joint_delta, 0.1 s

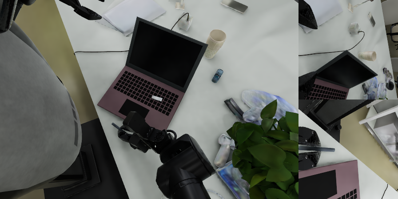R joints -71 -41 120 -107 -27 -1 38, 162 2 42, -47 57 -67, 80 60 -5, 10. L joints 33 7 60 -141 0 44 -76, 264 442 225, 75 -30 -59, -37 -93 0, 92. Camera 205 -188 706, 15 37 -92, 93 -37 0

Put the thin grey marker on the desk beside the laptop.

R422477573530536433579490
